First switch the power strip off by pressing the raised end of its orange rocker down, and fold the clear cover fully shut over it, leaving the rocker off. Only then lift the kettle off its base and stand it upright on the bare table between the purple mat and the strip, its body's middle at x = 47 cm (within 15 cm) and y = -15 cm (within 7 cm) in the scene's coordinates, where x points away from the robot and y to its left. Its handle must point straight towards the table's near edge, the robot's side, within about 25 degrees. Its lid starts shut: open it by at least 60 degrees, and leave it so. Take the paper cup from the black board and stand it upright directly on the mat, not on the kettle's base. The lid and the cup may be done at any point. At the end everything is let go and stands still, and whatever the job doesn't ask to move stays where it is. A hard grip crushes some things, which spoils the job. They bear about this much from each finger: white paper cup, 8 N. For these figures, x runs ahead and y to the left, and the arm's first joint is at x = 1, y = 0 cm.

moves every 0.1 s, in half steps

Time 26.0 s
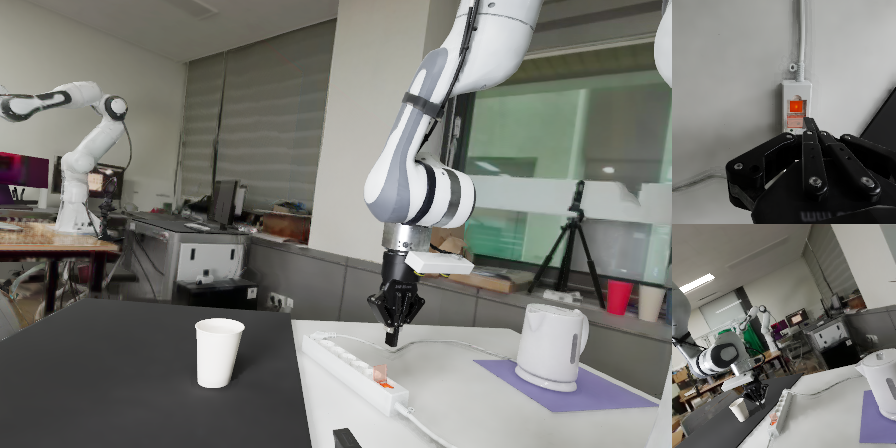C502 R534560427500600500416500445000e558402364

R488540505
R489532503500498500500
R490524501
R492516502
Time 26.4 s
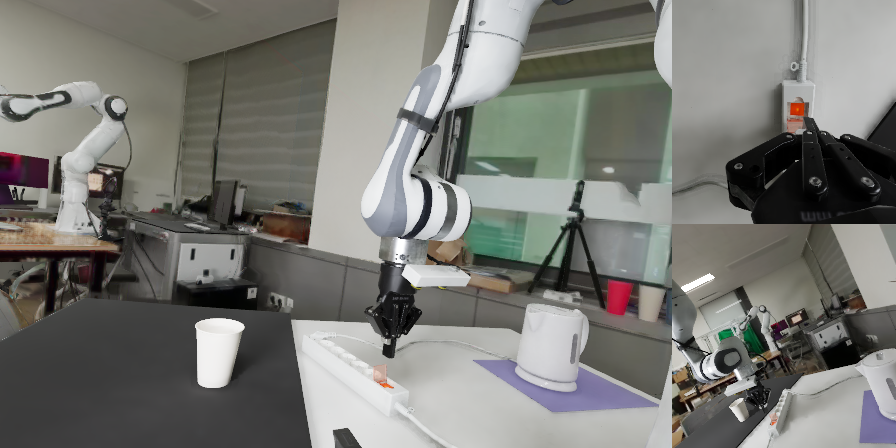C502 R534565427500600500417500444000e556406368

R490516501
R491516500500498500500
R491518500
R492516498
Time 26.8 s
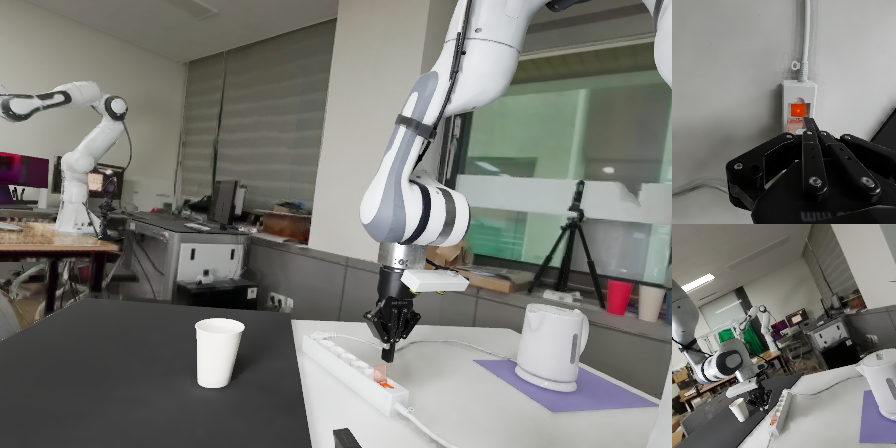C502 R533568427500600500417500444000e556407369

R492512498
R492506498
R491502500
R492500498
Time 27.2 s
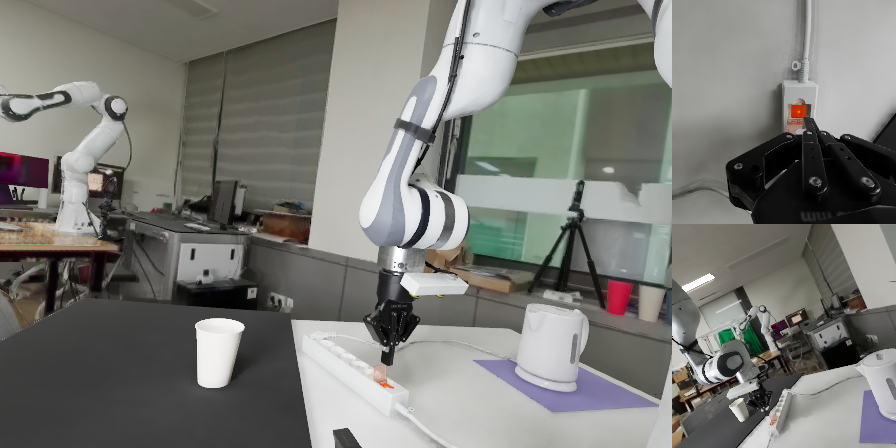C502 R533569428500600500417500444000e555408370

R492498498
R493500496
R495500497
hold
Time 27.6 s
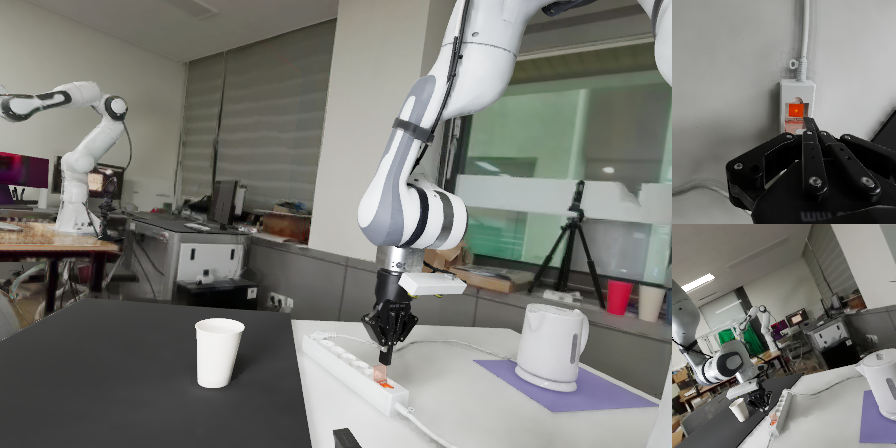C502 R532569427500600500418500443000e555408370

hold
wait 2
R502516501
R504532500
R504532500
